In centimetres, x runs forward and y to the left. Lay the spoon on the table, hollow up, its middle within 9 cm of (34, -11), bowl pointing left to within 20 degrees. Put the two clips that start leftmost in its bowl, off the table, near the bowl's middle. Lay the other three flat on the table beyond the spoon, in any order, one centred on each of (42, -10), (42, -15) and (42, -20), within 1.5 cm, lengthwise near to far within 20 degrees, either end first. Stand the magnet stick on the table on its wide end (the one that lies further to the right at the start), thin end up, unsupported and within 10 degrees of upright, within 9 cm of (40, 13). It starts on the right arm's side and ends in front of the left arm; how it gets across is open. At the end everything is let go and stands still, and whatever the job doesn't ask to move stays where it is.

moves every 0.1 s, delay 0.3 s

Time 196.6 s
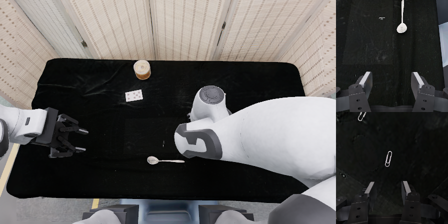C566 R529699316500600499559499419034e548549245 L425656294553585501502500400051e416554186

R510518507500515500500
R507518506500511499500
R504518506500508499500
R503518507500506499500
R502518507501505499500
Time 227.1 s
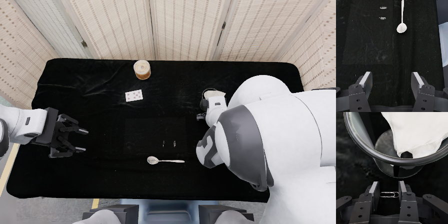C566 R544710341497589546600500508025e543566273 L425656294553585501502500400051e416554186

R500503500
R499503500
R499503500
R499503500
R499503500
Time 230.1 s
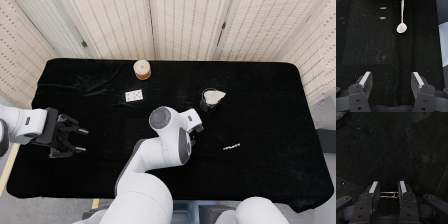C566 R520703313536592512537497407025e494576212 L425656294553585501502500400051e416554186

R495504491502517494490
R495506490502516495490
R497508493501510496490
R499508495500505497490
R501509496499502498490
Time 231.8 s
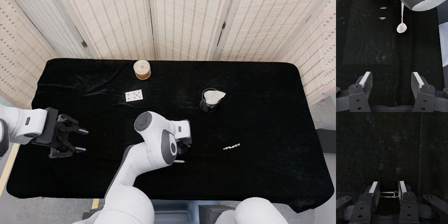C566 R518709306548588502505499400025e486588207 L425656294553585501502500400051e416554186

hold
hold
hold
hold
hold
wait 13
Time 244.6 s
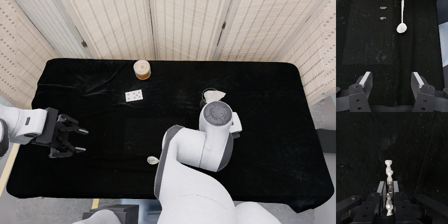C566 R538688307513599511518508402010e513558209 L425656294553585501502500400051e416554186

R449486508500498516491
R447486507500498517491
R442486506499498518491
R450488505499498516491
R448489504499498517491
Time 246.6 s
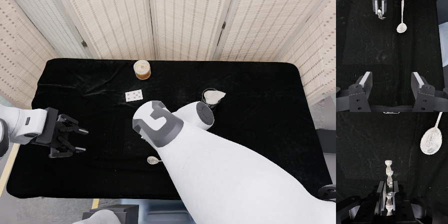C566 R475684305444583503504507400010e534548230 L425656294553585501502500400051e416554186

R460511501501497509490
R457514502501497510490
R452516502501497512490e444528497
R461517504501497508490e451526498
R464526503501497509490
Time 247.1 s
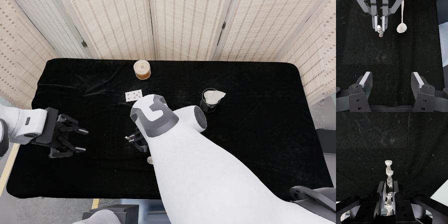C566 R459681303428569501501503400010e527551229 L425656294553585501502500400051e416554186

R466530503501498510490
R468534503501498511490
R473536503501497508490
R479531503501497505490
R484529504502497502490
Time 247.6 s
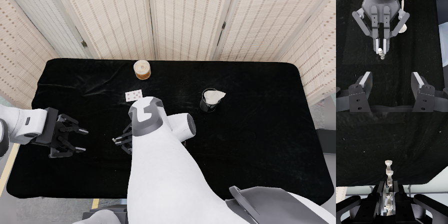C566 R445684302417556500500499400010e514558230 L425656294553585501502500400051e416554186

R487525503503497501490
R489522502503496501490
R490521502503496500490
R491520502503497500490
R491521502503497500490
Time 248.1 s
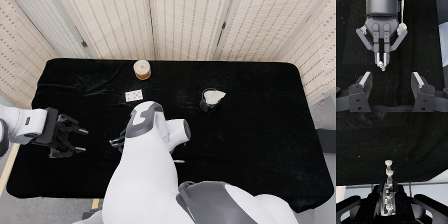C566 R440692302414551499499497400010e504565231 L425656294553585501502500400051e416554186

R491521501503497500490
R492521501503497500490e482519504
R493518501503496500490e484517504
R494515502503496500490
R495512502503497500490
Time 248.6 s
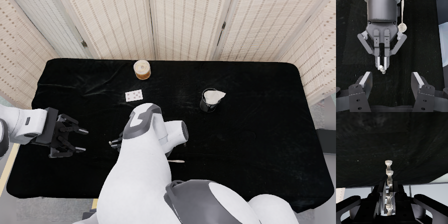C566 R438695302414551499499497400010e501568232 L425656294553585501502500400051e416554186

R495511501503497500490
R495512500503497500490
R495512500503497500490
R496511500502497500490
R498510501
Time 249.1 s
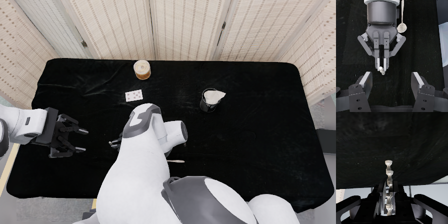C566 R438697302414551499500498400010e501569233 L425656294553585501502500400051e416554186

R499507501
R500503501
hold
R500496499
R500495499
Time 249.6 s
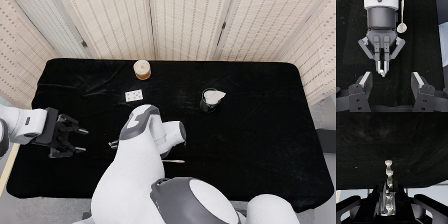C566 R437700302414551498503500400010e497573233 L425656294553585501502500400051e416554186

R500495499
R500495499
R500495499
R500495499
R501496499
R501497499
R502498499
R503500499
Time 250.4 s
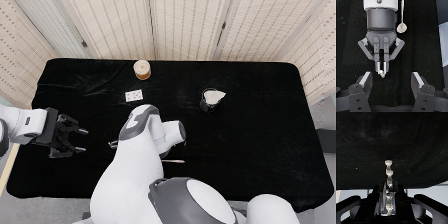C566 R436700302414551497503500400010e497573233 L425656294553585501502500400051e416554186

R504501499
R504501499
R503501499
R502500499
hold
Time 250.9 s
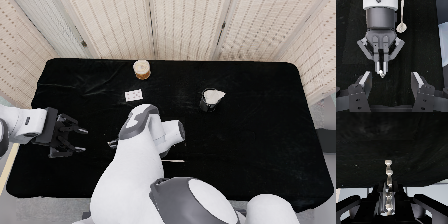C566 R436700302413550498503500400010e497573233 L425656294553585501502500400051e416554186

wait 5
R500503499
R500505499
R500506499
R500508499
R499510499
R499511500
R499513500
R498514500
R498514501
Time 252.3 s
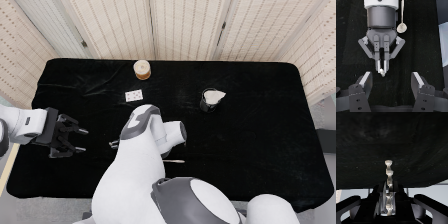C566 R437700302414550498502500400010e497572233 L425656294553585501502500400051e416554186

R498513502
R498510503501500500537
R498508503501500500537
R498506503501500500537
R498504503500500500526
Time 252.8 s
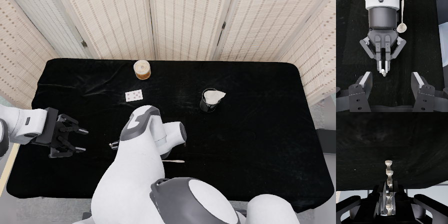C566 R437701301414551497503499400010e497573233 L425656294553585501502500400051e416554186

R507497503500500500526
R516490503500500500513
R527473502500500500512
R535457499
R531440496e565446499
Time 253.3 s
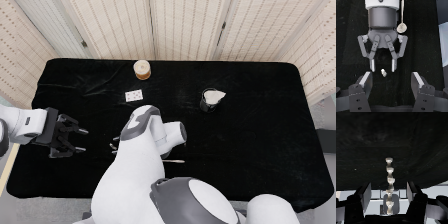C566 R437701301414551498503500400047e497573233 L425656294553585501502500400051e416554186

R524430493e582440499
R514434491499500503500
R508441490498500503500
R504462490497500503500
R501481492497500501500
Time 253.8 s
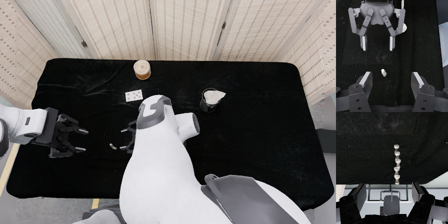C566 R449686305415553499503502400059e511560233 L425656294553585501502500400051e416554186

R500495494497500500500
R499503497497500498500
R499505499498499498500
R498504500
R499503501
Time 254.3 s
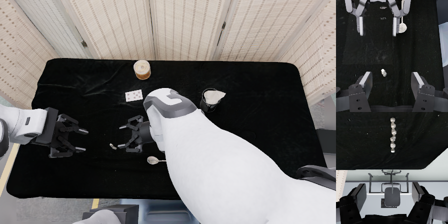C566 R451673302413549499502502400059e530550234 L425656294553585501502500400051e416554186

R499503503
R499503503
R498502504
R497501503
R497500503
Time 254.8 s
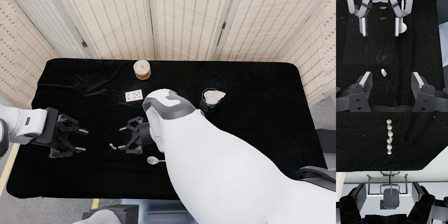C566 R451674301413550498503500400059e530550234 L425656294553585501502500400051e416554186

R498499502
hold
hold
hold
hold
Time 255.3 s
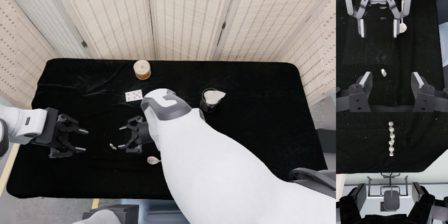C566 R450674302414551498503500400059e528551234 L425656294553585501502500400051e416554186

hold
hold
hold
hold
hold
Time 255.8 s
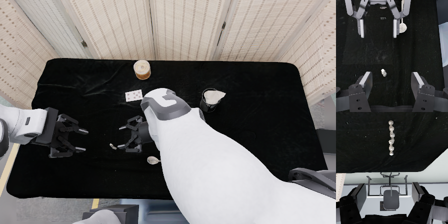C566 R450674302414551498503500400059e528551234 L425656294553585501502500400051e416554186

hold
hold
hold
hold
hold
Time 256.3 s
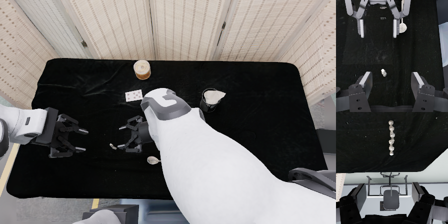C566 R450674302414551498503500400059e528551234 L425656294553585501502500400051e416554186

hold
hold
hold
hold
hold
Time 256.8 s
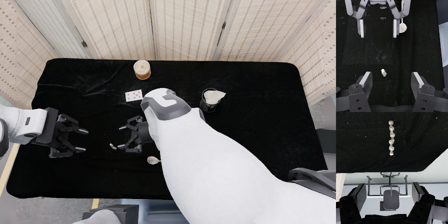C566 R450674302414551498503500400059e528551234 L425656294553585501502500400051e416554186

done
